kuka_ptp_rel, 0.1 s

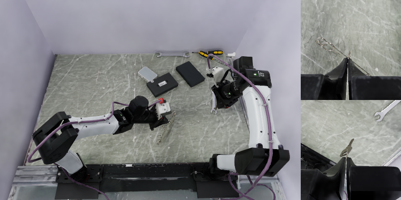R joints -5 75 84 -82 -15 -39, 231 -301 239, 30 24 -92, 60 -80 -1, 3. L joints -54 90 47 18 23 9, 203 -86 139, 17 -91 -38, -98 -19 2, 2. Camera -178 11 957, 52 -3 -86, -2 -100 2

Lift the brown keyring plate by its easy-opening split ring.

R: PTP_REL {A1 3.21, A2 1.32, A3 0.69, A4 0.32, A5 1.42, A6 2.63}
R: GRIP(0.0)
L: PTP_REL {A1 -0.79, A2 -0.67, A3 -1.62, A4 2.36, A5 -2.72, A6 -1.18}
L: GRIP(0.0)
